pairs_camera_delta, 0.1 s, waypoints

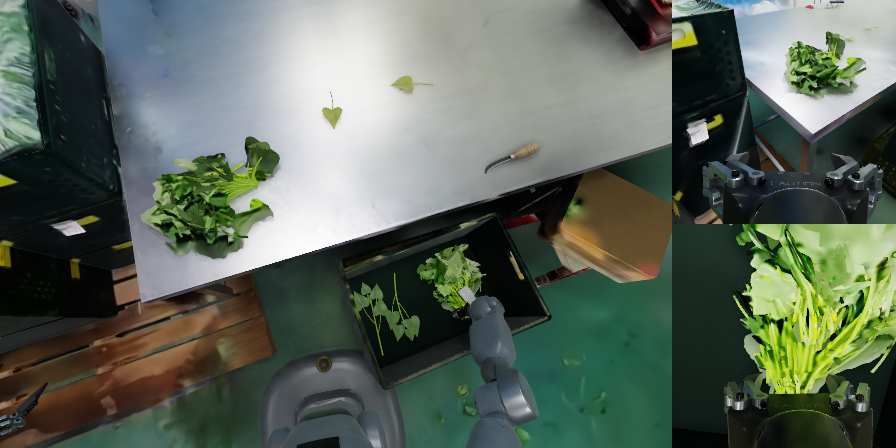R 513 335 1347, 12 18 98, 82 -57 1, 79. L -626 301 667, 24 -55 80, 94 34 -5, 101. Camera 899, 2 -28 -96

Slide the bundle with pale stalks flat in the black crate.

R: position x=+1 y=+1 z=+0 rotation rx=+0.3 ry=+0.1 rz=-0.2 grip=+1
